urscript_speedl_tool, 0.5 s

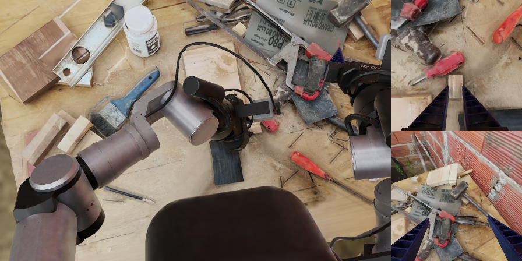R 324 870 332, 12 57 81, 99 1 -15, 103. L 127 1104 243, 57 82 7, 13 0 -99, 24. Camera 1117, 0 98 21, 100 0 0

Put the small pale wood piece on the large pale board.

speedl(in_tool([0.000, 0.000, 0.000, 0.00, 0.00, 0.00]), a=5) # right
rq_move(0) # right
speedl(in_tool([0.030, -0.001, -0.048, 0.00, 0.00, -0.01]), a=5) # left
rq_move(255) # left
